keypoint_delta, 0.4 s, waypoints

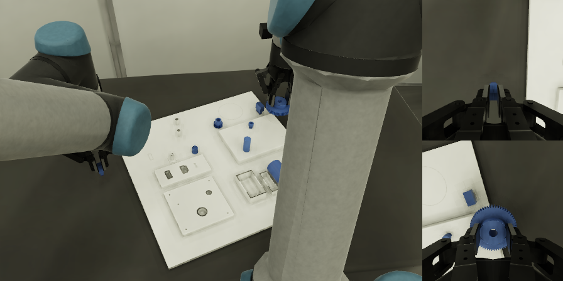R 168 619 729, 0 100 -1, 98 0 17, 31. L -225 625 530, 0 100 0, 92 0 40, 9. Camera 700, 1 72 69, 100 -1 0

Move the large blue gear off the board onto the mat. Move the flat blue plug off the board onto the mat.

R585526478514501505486501500 L408505425493500497508500504
